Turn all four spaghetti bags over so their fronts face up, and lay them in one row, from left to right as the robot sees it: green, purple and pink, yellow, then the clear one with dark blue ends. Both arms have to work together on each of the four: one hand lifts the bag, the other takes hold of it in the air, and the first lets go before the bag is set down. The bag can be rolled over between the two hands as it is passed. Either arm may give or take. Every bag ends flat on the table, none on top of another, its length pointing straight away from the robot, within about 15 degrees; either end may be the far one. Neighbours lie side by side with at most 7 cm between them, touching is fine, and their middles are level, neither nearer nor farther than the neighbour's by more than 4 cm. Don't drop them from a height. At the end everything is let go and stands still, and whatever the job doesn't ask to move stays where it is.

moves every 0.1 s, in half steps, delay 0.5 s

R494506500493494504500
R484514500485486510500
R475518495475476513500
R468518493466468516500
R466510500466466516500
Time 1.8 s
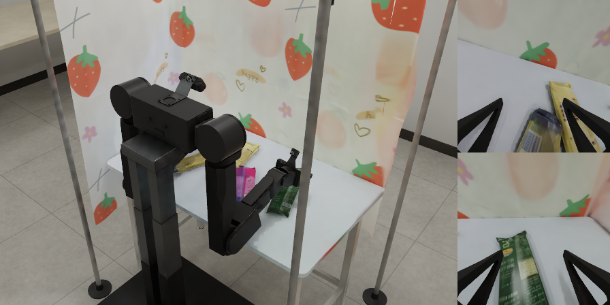C535 R575784633560535572577501436099e506782533 L491786705562538568578470445099e410784615

R473502505469468513500
R482494510481478508500
R491494508488486505500
R492496506494492502500
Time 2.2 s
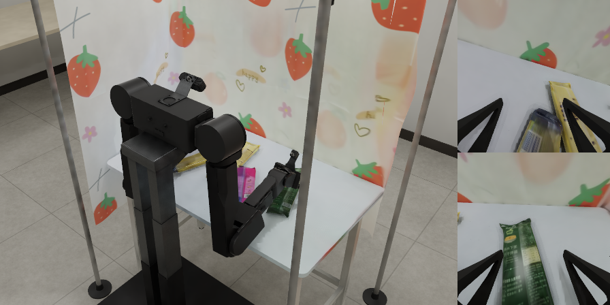C535 R570790631547552571583500445099e510781531 L491786705562538568578470445099e410784615

R499492508
R502492506
R501492507
R502492506
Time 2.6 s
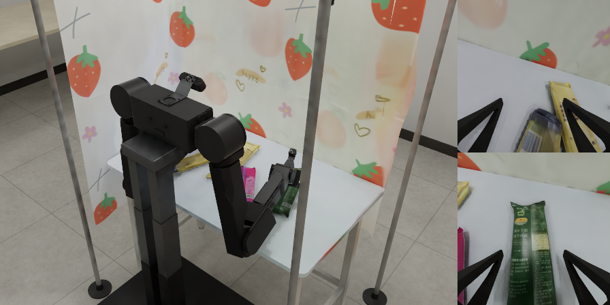C535 R564793630527571565592501461099e519779529 L491786705562538568578470445099e410784615

R502492506
R502494506
R500496503
hold
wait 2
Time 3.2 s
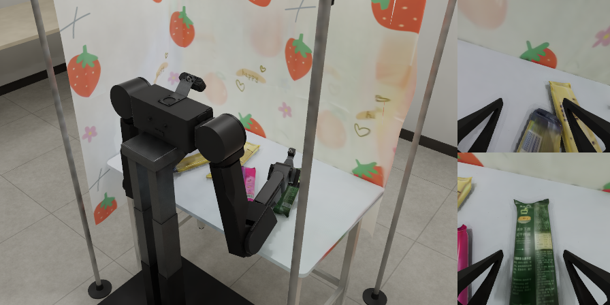C535 R564793631526571565593500462099e520779530 L491786705562538568578470445099e410784615

R497516503494498502500
R497532505487498506500
R500552506487498506500
R503566503491500505500 Le483498517
R498564494493502504500 Le480498520
R496550493494502505500 L503498497
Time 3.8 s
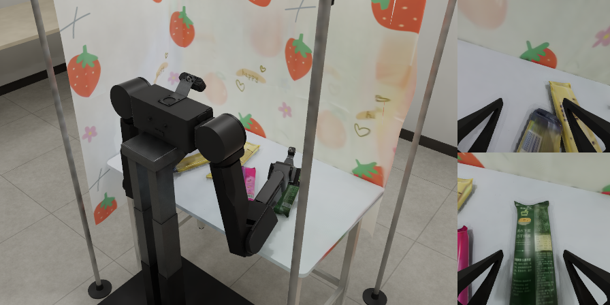C535 R564792631526572565593500463099e521778531 L491786705562538568578470445099e410784615

R492538494495500504486 L497498503
R492536494497500503486 L497498503
R492530494497502503460
R494522492495502504460 Le486498514
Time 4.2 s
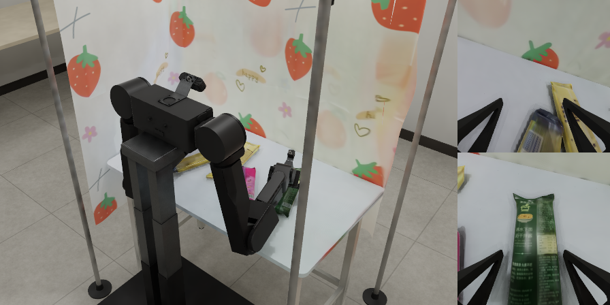C535 R564800633524575562593500464099e523778532 L491787705562539568578469446099e410784616

R492518494495500504460 Le488498513
R493518495497500503460
R492518494497502503460
R492508494
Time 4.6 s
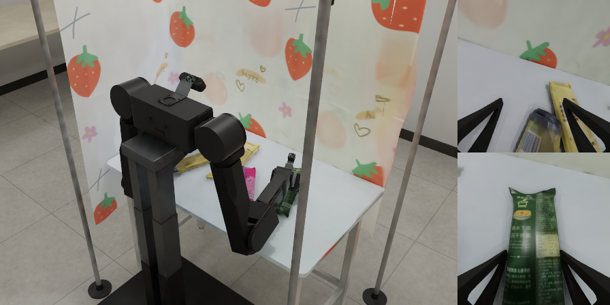C535 R565802633524575562594499465074e523778532 L491787705562538568578470446099e408784617

R495492494
R493454495500500503490
R497418500
R493382511519494507490
